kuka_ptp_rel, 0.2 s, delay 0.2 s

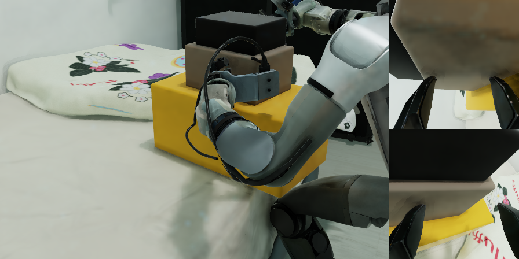R joints -75 -63 31 48 38 -19 72, 393 -175 707, 49 80 -35, 84 -33 43, 78. L joints -44 34 -14 1 40 -33 -17, 329 -2 672, 52 -85 -7, -14 0 -99, 58. Camera -176 682 941, 60 -69 -42, -76 -65 -2

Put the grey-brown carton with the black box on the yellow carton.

R: PTP_REL {A1 -0.42, A2 0.26, A3 -0.46, A4 2.87, A5 0.09, A6 -1.76, A7 1.85}
R: GRIP(78.0)
L: PTP_REL {A1 0.21, A2 1.12, A3 0.62, A4 1.10, A5 -0.63, A6 -1.87, A7 0.68}
L: GRIP(57.7)
